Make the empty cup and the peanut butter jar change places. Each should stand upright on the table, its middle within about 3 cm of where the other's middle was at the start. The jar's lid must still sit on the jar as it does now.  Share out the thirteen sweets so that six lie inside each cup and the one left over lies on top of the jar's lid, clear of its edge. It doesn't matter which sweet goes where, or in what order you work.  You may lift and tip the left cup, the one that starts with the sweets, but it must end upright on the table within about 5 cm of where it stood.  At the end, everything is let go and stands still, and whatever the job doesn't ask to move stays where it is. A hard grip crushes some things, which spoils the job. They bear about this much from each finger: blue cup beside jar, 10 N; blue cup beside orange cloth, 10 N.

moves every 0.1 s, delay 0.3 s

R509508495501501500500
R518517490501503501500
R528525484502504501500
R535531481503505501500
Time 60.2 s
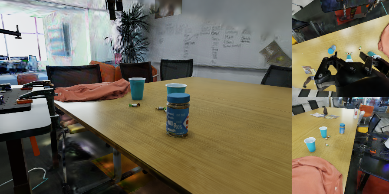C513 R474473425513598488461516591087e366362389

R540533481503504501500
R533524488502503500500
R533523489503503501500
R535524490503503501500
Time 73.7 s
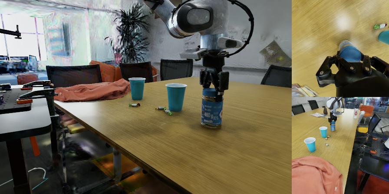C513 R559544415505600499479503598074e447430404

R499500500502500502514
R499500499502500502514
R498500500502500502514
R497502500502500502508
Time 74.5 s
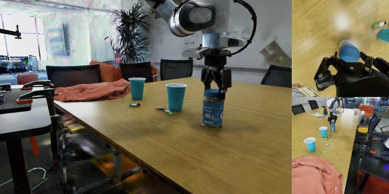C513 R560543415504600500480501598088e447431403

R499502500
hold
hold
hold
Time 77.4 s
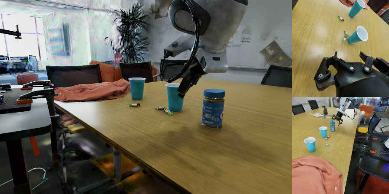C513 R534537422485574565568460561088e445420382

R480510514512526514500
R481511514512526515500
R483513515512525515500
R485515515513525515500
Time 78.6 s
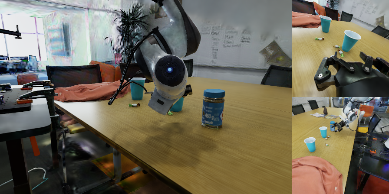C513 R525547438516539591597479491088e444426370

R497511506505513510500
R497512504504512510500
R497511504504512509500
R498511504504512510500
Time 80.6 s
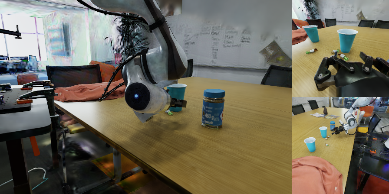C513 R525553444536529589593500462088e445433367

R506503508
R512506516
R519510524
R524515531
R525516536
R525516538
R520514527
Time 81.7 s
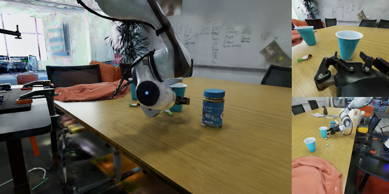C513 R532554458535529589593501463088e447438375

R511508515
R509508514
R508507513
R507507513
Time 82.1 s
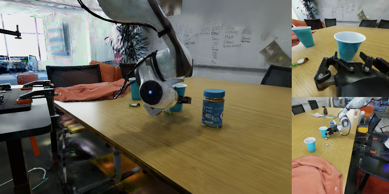C513 R534554463535529589593501463088e448440378

R506506513
R506506513
R506507511
R506507508
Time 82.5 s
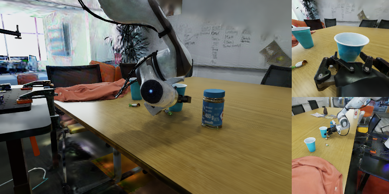C513 R535554466535529589593501463088e448441379

R506508505
R506508504
R506508503
R506508503
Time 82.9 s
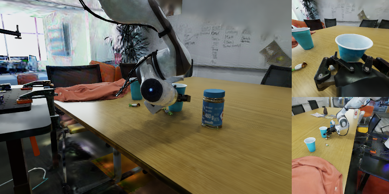C513 R534554468535529589593501463088e448441380

R505507503
R504506502
R502504501
hold
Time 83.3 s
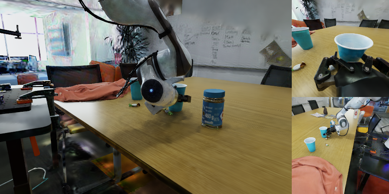C513 R535555468536529589593501462088e448442381

hold
R499499498
R499498499
R498498500
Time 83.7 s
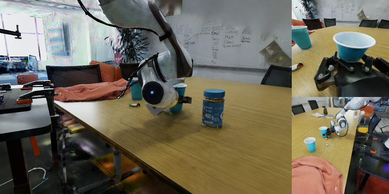C513 R536556469536529589593501462088e449444382

R498498500
R498498500
R498498500
R498498500
R498498500
R498498500
R498498500
R499498499
R499498499
R498498500
R498498500
R498499500
R498499500
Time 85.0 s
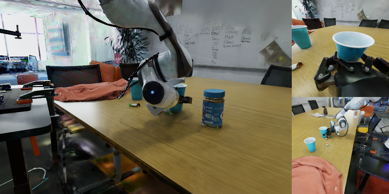C513 R537556468536529588593500462088e449444382

hold
hold
hold
hold
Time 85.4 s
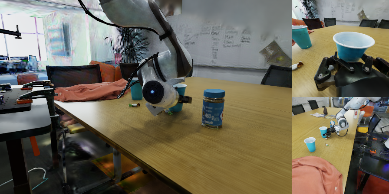C513 R536556468536530589593500462088e449443382

hold
R500500500500500500494
R500500500500500500494
R500500500500500500495
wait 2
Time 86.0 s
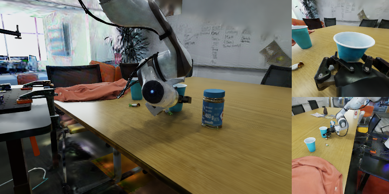C513 R536556468536530589593500462082e449443382

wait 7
R500487500
R500474500
R496459493500501500500
R491449487500502500500
R487456472500505501500
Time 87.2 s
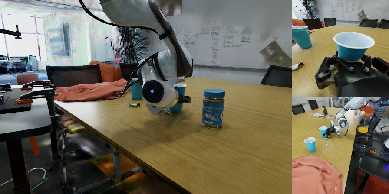C513 R536554469536529589593500462082e448440381

R483467460500506500500
R482480458499506500500
R482487457499507500500
R484489458500507500500
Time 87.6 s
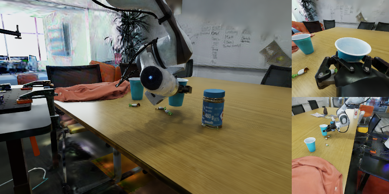C513 R536542463539529587591501459082e447430377

R487489464501506500500
R490489463501506499500
R492489461501506499500
R493490464501506498500
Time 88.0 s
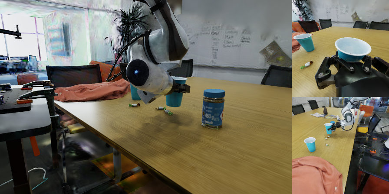C513 R531540448545531584588501452082e443423369

R493491461501506498500
R494493459501506498500
R495494462501506499500
R496495461501506499500
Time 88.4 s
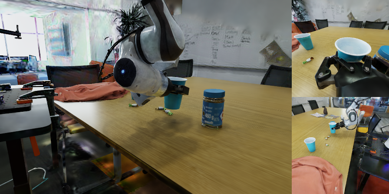C513 R529539437550531581585501447082e440420363

R497496461501506498500
R498496464500506498500
R499499464500506498500
R500500467501506498500
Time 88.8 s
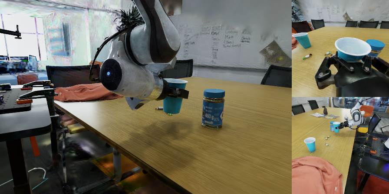C513 R527539422557531577580502440082e436417356

R501500471501505498500
R501500476501504498500
R503502482501503498500
R505504488
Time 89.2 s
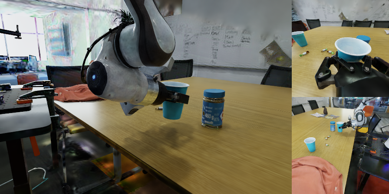C513 R526540411561531573576501435082e434416353

R506505493
R507505496
R508506497
R509507496
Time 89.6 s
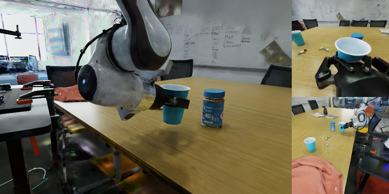C513 R526542404564531570574501432082e433416350

R510508496501500498500
R510509497
R510508500
R510507502
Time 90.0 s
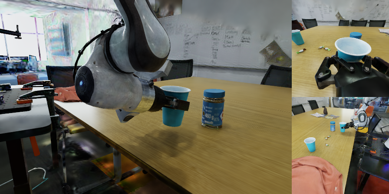C513 R526542402565531570573501432082e433417350

R510506503
R509505504
R507505504
R505504505
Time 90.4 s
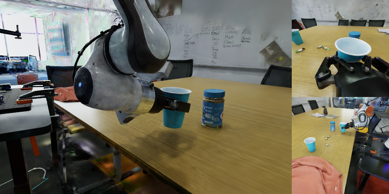C513 R526543400565531569573501431082e433417350

R503502504
R502499502
R500498499
R499497498
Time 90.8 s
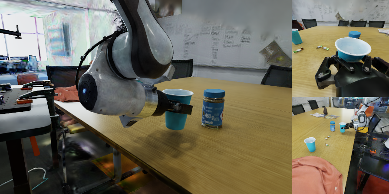C513 R528545401565529570573500432082e434420349

R498498498
R498499499
R498499500
R498499501
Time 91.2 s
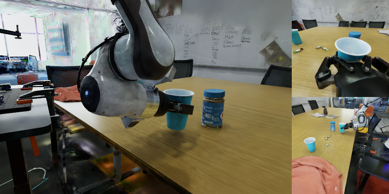C513 R529545401565528570573500432082e434421349

R498499501
R498500501
R497500501
R497500501
R498500500
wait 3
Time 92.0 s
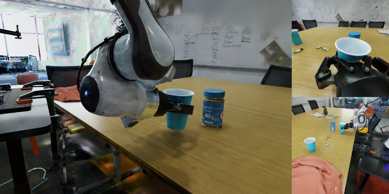C513 R529545401565528570573500432082e433421348

hold
hold
hold
hold
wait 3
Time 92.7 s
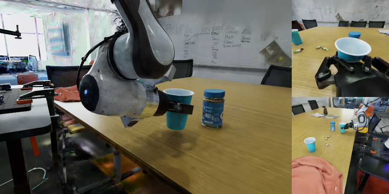C513 R528544401565529570573500432082e433421349

hold
R502505501
R505509502
R506514502
R508519503
R509523503
R509526502
R509528501
R509529500
R509524500
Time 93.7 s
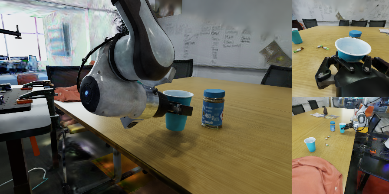C513 R528547402564530570574501432082e434422349

R509518500
R509514500500501499506
R508511500500500498506
R508510500500500498505
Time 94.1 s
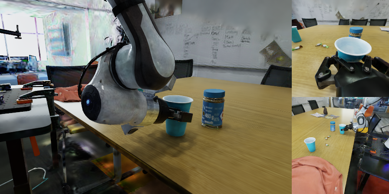C513 R528552402564530570574502432082e435426349

R507510500
R506509501
R504507501
R502504501
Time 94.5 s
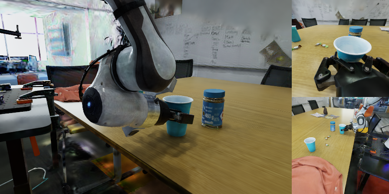C513 R529553402564530570573501432088e436428349

hold
R500497499
R500496500
R488495493
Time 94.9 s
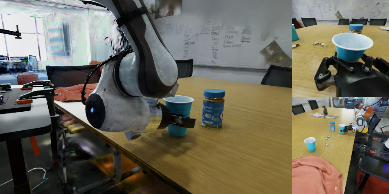C513 R530555402565530570573501432088e437430350

R475494487
R463493480
R453490476500499501500
R448486474500498501500
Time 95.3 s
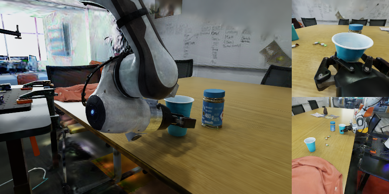C513 R530556401565529570574500432088e436430349

R459483481
R458482495500496500500
R455482509500493500500
R452484517500491501500
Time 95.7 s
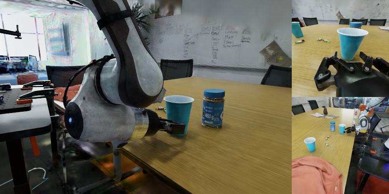C513 R519557393564529571574500433088e433428345

R456485527500490501500
R462486535500491501500
R467486541500491500500
R475487534499493501500
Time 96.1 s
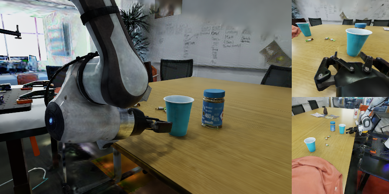C513 R508555397558529576579500439088e431425343

R479488537499492501500
R481488539499492501500
R481489544498491501500
R483491535498493501500
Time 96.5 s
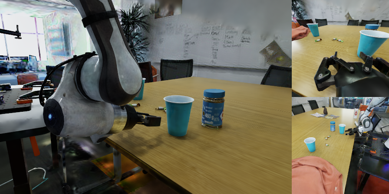C513 R501554407552528580584501445088e432423346

R484492537497492501500
R484494538497492501500
R484494543497491501500
R485495534497493501500
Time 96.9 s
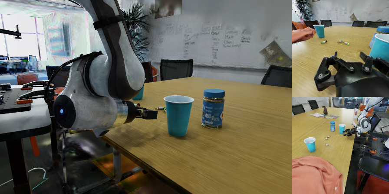C513 R498553419546527585588501452088e435423349

R486497536496492501500
R486498538496492501500
R486498543497491501500
R488499534497493502500
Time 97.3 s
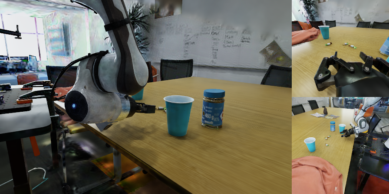C513 R496552430539526588591500459088e437423354

R488500536497493502500
R489501538497493502500
R490501543497492502500
R493502534498494502500
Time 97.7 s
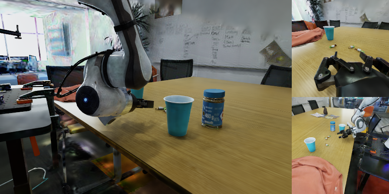C513 R493552442532527591594500467088e440422359

R494503536498493502500
R496504538498493502500
R496504544498492502500
R497504535498494502500
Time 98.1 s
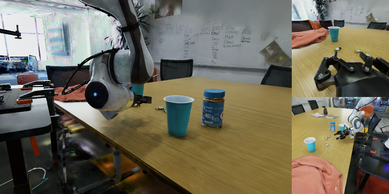C513 R490551453525527593597499474088e442423365

R497505537498494503500
R497505539498494503500
R497504544498493503500
R498504535497494503500
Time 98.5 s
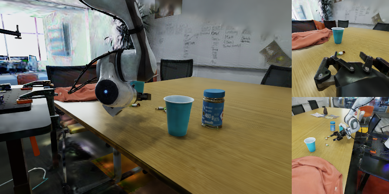C513 R488551465518527595598498482088e444425371

R499504537497494502500
R500504537497494502500
R500504537498494502500
R500504535498495502500
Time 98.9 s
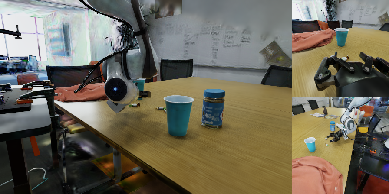C513 R487551477510527596599499490088e446427378

R501505523498497503500
R502505519498498503500
R502504515498498502500
R503503515498499502500
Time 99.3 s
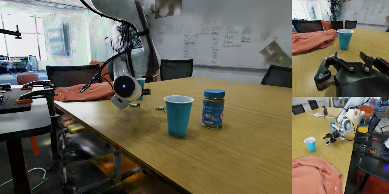C513 R486551487504527596600498496088e447429384

R502503515498499502500
R502503514497499502500
R501503513497499502500
R502502513497499502500
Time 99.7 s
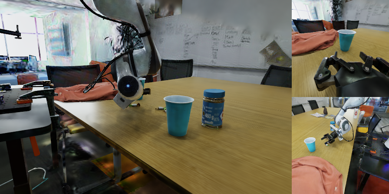C513 R486552491501527596600498499088e448430387

R502502512498499502500
R502502510498499503500
R502503507498500503500
R502502505498501502500
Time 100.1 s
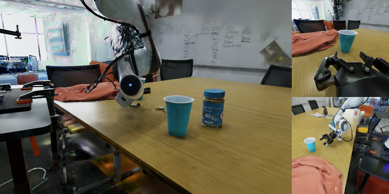C513 R486552494499527596600498502088e448431389

R502502503498501502500
R502502502498501502500
R502502502498501502500
R502501502498501502500
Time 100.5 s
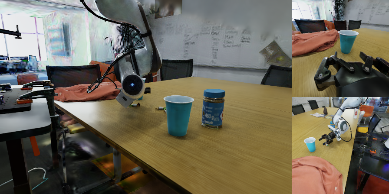C513 R486552495498527596600499503088e448431390

R501501502
hold
hold
hold
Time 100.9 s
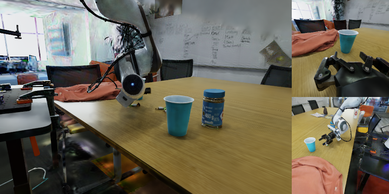C513 R486552496498529596600500502088e448431390

hold
hold
R503502508
R505505516
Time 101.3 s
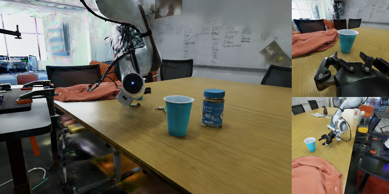C513 R486553496498529596600500502088e448432391

R507508524
R507512530
R506513534
R506512536
R504509537
R504506536
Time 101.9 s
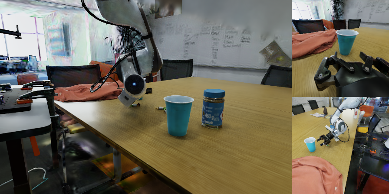C513 R488554503498529596600501502088e449436394

R503504526
R503503523
R503502521
R503501520
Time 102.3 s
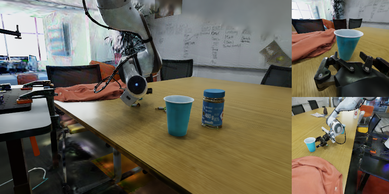C513 R488556513497529596600501503088e449440400

R503501517
R501501515
R500501513
R499500513
